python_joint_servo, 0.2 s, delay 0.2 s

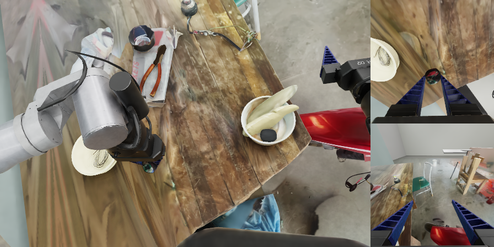R joints -25 -15 -9 -128 -16 71 -87, 542 -230 191, 96 12 -27, 13 -99 1, 103. L joints -75 78 -59 -119 95 89 26, 308 222 81, 0 0 -100, 3 -100 0, 40. Camera 144 -2 714, 38 20 -90, 8 -98 -18
right.servo_j([-0.430, -0.268, -0.156, -2.242, -0.284, 1.232, -1.514])
right.gripper.move(0.103)
left.servo_j([-1.316, 1.353, -1.031, -2.084, 1.661, 1.559, 0.458])
left.gripper.move(0.040)

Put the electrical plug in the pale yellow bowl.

left.servo_j([-1.246, 1.508, -1.011, -2.007, 1.697, 1.519, 0.678])
left.gripper.move(0.000)
